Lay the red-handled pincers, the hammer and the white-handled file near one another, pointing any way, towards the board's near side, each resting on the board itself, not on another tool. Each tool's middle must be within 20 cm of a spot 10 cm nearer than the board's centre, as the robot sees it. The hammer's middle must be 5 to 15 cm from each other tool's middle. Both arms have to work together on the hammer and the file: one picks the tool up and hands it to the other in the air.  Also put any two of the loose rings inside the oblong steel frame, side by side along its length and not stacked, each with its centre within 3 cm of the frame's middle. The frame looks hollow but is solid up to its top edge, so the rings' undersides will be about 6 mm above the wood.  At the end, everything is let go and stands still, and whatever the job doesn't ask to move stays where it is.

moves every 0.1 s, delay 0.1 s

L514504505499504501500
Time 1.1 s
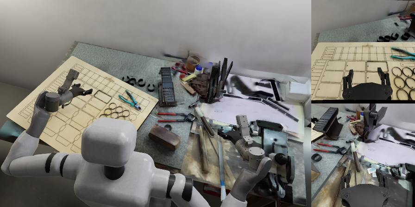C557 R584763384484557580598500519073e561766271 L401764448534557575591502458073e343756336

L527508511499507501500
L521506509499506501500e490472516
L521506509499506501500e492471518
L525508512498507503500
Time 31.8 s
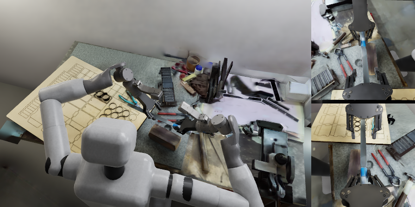C557 R520760386434567534547500588019e584740290 L500754396558575468452500412055e386711393

L501511498
L500511498
L500508498
L500508499
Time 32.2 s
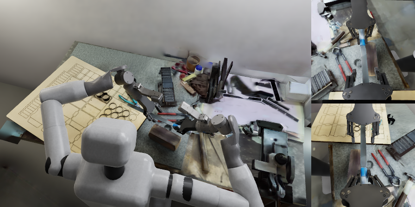C557 R520760386434567534547500588019e584740290 L500758395558575468452500412055e386713393

L500508499
L499509500
L499508500
L500505500501500500460
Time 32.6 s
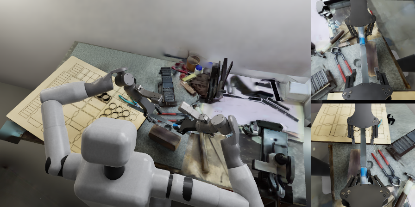C557 R520760386434567534547500588019e584740290 L500760395558575468452500412055e385714393

L500503499501500500460
L500501499500500500460
L499501500500500500476
L499501499499500500482
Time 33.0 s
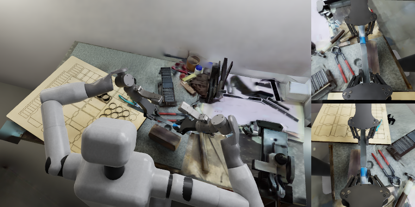C557 R520760386434567534547501589019e584740290 L500761395559575469452501412020e385714393

L499501499499500500482
L499501499499500500482
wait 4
R500500501500500499536
R500500501500500499536
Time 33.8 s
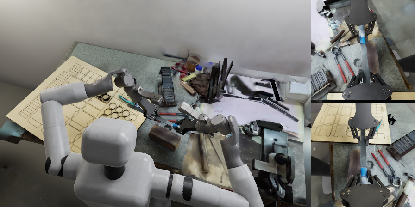C557 R520760386434567534547500588021e584740290 L500761395559575469452500412020e385715393

R500499500500500500530
R499500498499500501511 L502499501
R499501499 L502499501
hold
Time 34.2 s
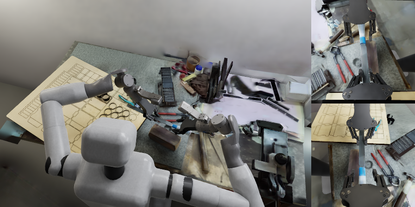C557 R521760386435568535547500588053e584740290 L500761395558575468452500412020e385715393

hold
hold
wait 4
L490506506
L480513511
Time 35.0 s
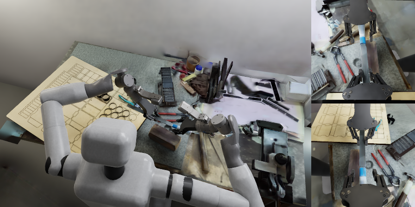C557 R520760386435567534547501588053e584740290 L500761395559574468452500412020e384715393

L470519513500498501490
L467518510500497501490
L474513507
L472510505499495500490
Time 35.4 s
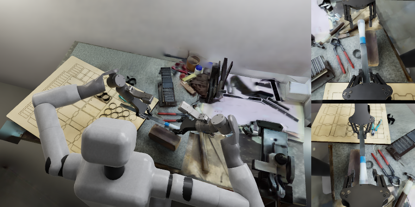C557 R520760386435567534547501588053e584740290 L489767400560575470455501411020e375717389

L467508503499492500490
L462507504499491501490
L476504501500495501490
L476505502500495500490
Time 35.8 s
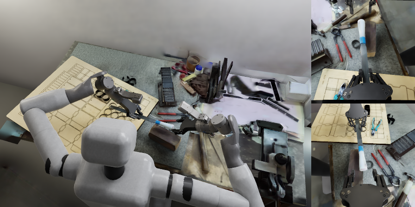C557 R520760386435567534547501588053e584740290 L477769402562575476463501407020e364719383

L469506502500493500490
L462507505499491500490
L475505502499494501490
L475505502500494501490
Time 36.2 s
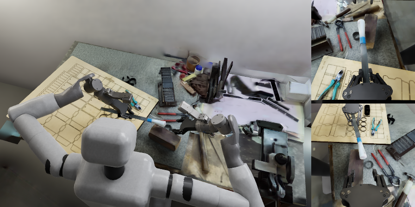C557 R520760386435567534547501588053e584740290 L466770404564574482472501404020e354719375

L469506502500493500490
L462507505500491500490
L476505501499494501490
L476505501499494501490
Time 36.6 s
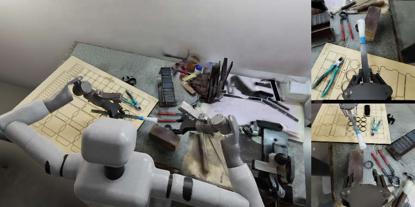C557 R520760386435567534547501588053e584740290 L454772406566574489482501402020e346720365

L470505502500493500490
L462506504500491500490
L476505501499495500490
L476505501499495500490
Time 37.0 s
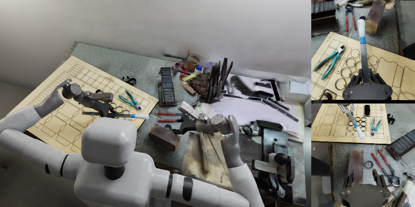C557 R520760386435567534547501588053e584740290 L443773407567574495492501400020e340721355

L469506502499493500490
L462507504499490501490
L477505501499494501490
L477505501499495500490
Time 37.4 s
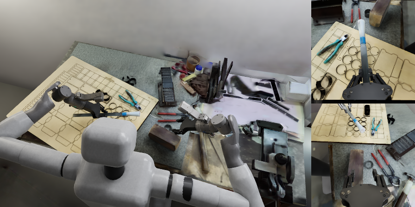C557 R520760386435567534547501588053e584740290 L431775409567574502502501400020e337721346

L469506501499493500490
L461507504500490500490
L476505502500494500490
L476505501499494500490
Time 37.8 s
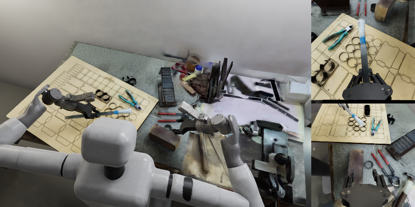C557 R520760386435567534547501588053e584740290 L420776410566574509511501401020e334721337

L469506502499493500490
L461507505499491500490
L476505502499494500490
L476505502499494501490
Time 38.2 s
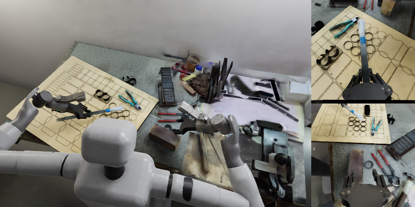C557 R520760386435567534547501588053e584740290 L409778412566574514520501402020e333721329

L469506502499493500490
L462507504499491500490
L475505501499494500490
L476505501500494500490
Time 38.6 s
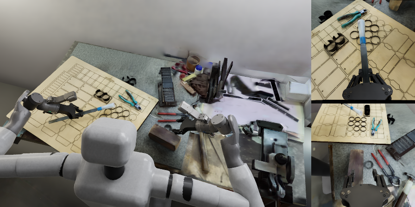C557 R520760386435567534547501588053e584740290 L397779414564574521530501405020e333721323

L469506502500492500490
L461507504499490500490
L476505502499494500490
L476505502499494500490
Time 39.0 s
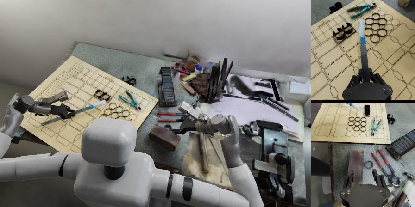C557 R520760386435567534547501588053e584740290 L386780415562574527539501408020e333721318

L470506502499493500490
L461507503499491500490
L476505501499494500490
L483511500499496500490
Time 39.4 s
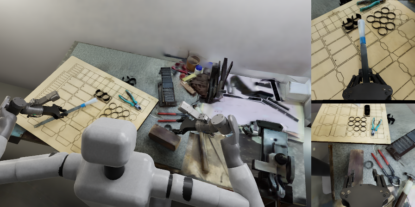C557 R520760386435567534547501588053e584740290 L374782417559574533548501412020e333721316

L484518500499496500490
L487522500499497500490
L496521498
L500517498
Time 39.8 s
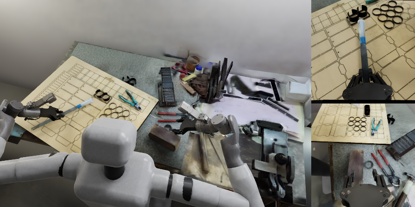C557 R520760386435567534547501588053e584740290 L369788418557574535551501414020e334721315

L501513498
L500507498499500500525
L500504498499500500525e500495501
L500502498499500500521e500495501
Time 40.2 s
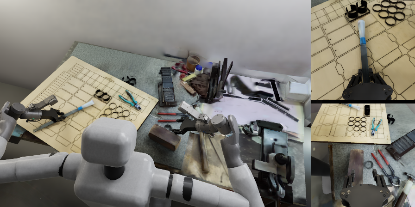C557 R520760386435567534547501588053e584740290 L369791417557574535551501414030e333721316

L500502498499500501505
L500502498
L500502498
hold
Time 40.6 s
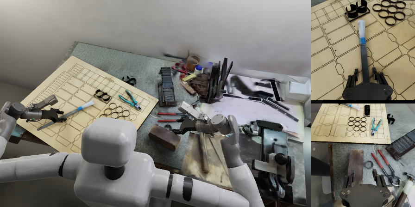C557 R520760386435567534547501588053e584740290 L369792417557574535551501414043e333720316

L500486499
L500470499
L500459502
L500459503
L500474502
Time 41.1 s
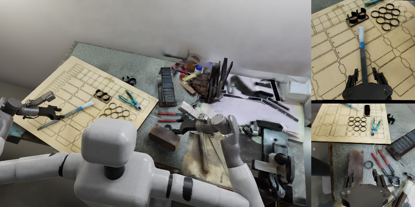C557 R520760386435567534547501588053e584740290 L369781416557575534552499414043e334720315

L500490502
hold
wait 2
R512504513502506500500e498507500
R544516544505520502500e491525500
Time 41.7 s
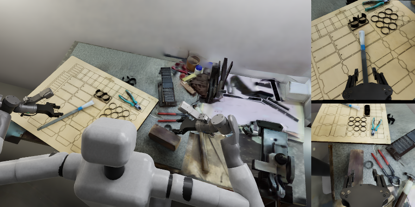C557 R521760387435567536548500588053e583742290 L369777417557575534551500414043e334720314

R582538569505535504500e482544501
R602563567502542505500e474553503
R594575546498539504500e472549503
R560561521496525503500e478533502
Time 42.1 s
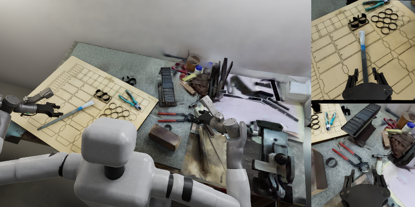C557 R559782413463563568587498549053e577756291 L369777417557575534552500414043e334720314

R522529505497510502500e490514501
R504506502
hold
hold
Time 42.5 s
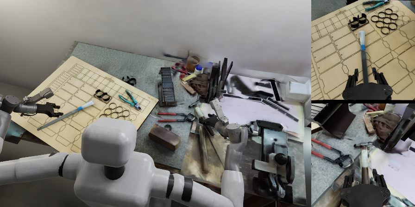C557 R565789415468565569591500542053e573762291 L369777417557575534551500414043e334720314

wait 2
R500506502501500500493
R501511503501500500493
R501510502500500500495
R501510501499500500495
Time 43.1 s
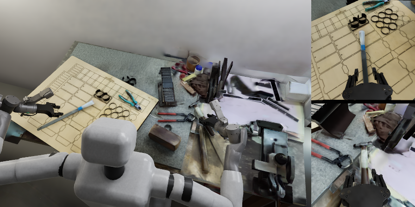C557 R565792416468564570591500542048e572763292 L369777417557575534551500414043e334720314

R501511502
R500513502
R500512501
R500512500
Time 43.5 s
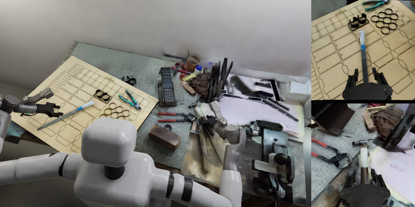C557 R565796416468564570591500542044e571764292 L369777417557575534551500414043e334720314

R501512500
R500509499500500500460
R500504499500500499460
R500502499500500499468
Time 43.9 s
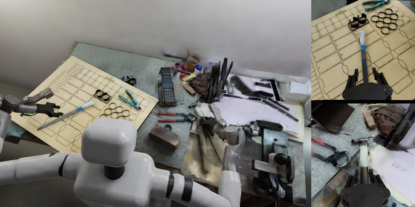C557 R565799417468564570591500542025e571765292 L369777417557575534551500414043e334720314

R500501499500500500476
R500501499500500500476
R500501499500500500476
R500495499
R500489499
R500484500
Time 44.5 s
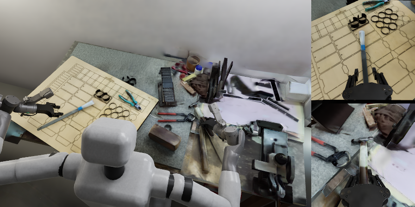C557 R565799416468564570591500541025e571765292 L369777417557575534551500414043e334720314

R500481501
R500480502
R500484503
R500484502
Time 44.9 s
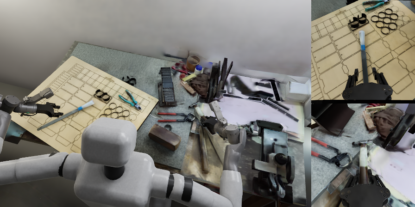C557 R565794416468565569591500541025e572764292 L369777417557575534551500414043e334720314

R500482502
R500479502
R500479502
R500479502
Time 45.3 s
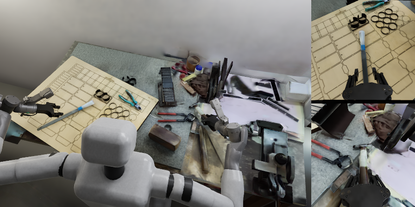C557 R565789416468565569591500541025e573762293 L369777417557575534551500414043e334720314

R500479502
R499479502
R499483502
R500482502
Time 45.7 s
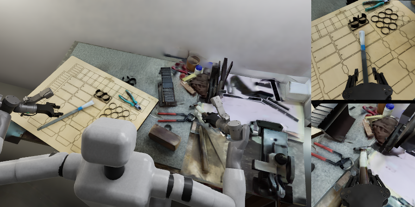C557 R565783416468565569591500541025e574760293 L369777417557575534551500414043e334720314

R500481502
R500478502
R499479502
R499479502
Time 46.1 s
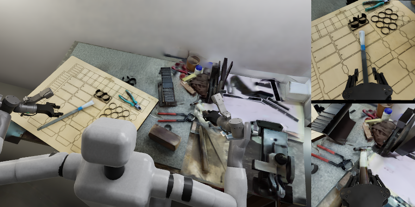C557 R565778416468565569591501541025e576759294 L369777417557575534551500414043e334720314

R499484502e507490501
R500490502e505491500
R501496501
R499498500
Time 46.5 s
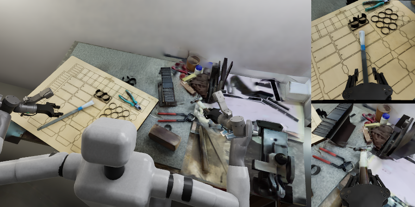C557 R565774416468564570591500541025e578756295 L369777417557575534551500414043e334720314

R499497500
R499497500
R500497501
R500498501
